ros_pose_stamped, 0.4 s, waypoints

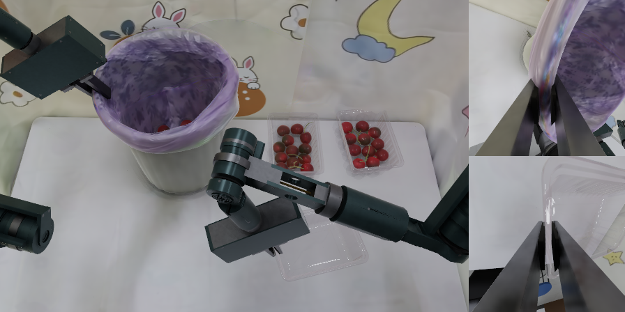R 329 -82 149, 7 -30 -95, 34 -89 31, 6. L 555 265 277, 12 -46 -88, 23 -85 48, 8. Camera 63 -33 942, 49 5 -87, 10 -100 0
right_pose: {position: {x: 0.3285, y: -0.0819, z: 0.1491}, orientation: {x: 0.972, y: 0.176, z: 0.008, w: 0.157}}
right_gripper: {position: 0.0059}
left_pose: {position: {x: 0.5552, y: 0.2647, z: 0.2771}, orientation: {x: 0.961, y: 0.126, z: 0.031, w: 0.244}}
left_gripper: {position: 0.0079}

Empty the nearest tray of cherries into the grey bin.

right_pose: {position: {x: 0.3049, y: -0.0831, z: 0.0746}, orientation: {x: 0.937, y: 0.293, z: 0.069, w: 0.177}}
right_gripper: {position: 0.0035}
left_pose: {position: {x: 0.5551, y: 0.2649, z: 0.2772}, orientation: {x: 0.961, y: 0.126, z: 0.031, w: 0.243}}
left_gripper: {position: 0.0031}
